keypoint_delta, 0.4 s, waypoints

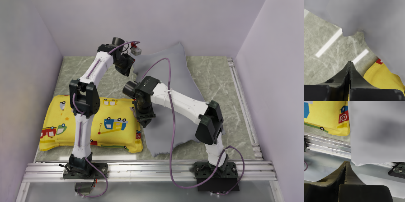R -29 791 347, -10 99 0, 97 10 21, 0. L -124 833 671, 39 86 34, 72 -5 -70, 0. Camera 965, 1 86 51, 100 -1 0

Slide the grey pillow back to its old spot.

R469517495517503507518500506 L501497500500498501500498501
